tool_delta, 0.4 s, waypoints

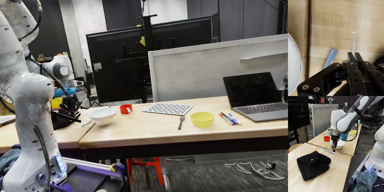R -456 288 937, -1 100 -1, -100 -1 -4, 7. Camera 367, -3 23 97, 99 12 0

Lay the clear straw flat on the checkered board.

R459342463500498549493
